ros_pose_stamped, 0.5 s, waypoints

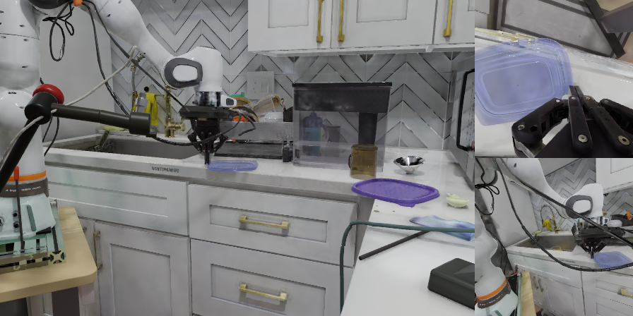R 510 -115 16, -2 1 -100, -77 64 2, 3. Camera 41 -1202 252, 46 87 -19, 88 -47 0
pose: {position: {x: 0.5100, y: -0.1153, z: 0.0159}, orientation: {x: 0.426, y: -0.904, z: -0.010, w: 0.006}}
gripper: {position: 0.0030}

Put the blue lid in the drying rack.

pose: {position: {x: 0.5742, y: -0.0448, z: 0.1974}, orientation: {x: 0.318, y: -0.941, z: 0.072, w: -0.091}}
gripper: {position: 0.0005}
